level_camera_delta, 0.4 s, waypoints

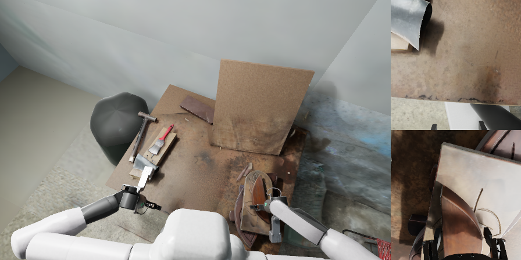R 345 1161 225, -1 98 22, -100 1 -5, 70. L -189 1154 223, 19 98 4, 96 -18 -24, 69. Camera 1260, 2 87 49, 100 -2 0

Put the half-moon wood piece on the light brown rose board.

R499474494499500500501 L500500500500500500501
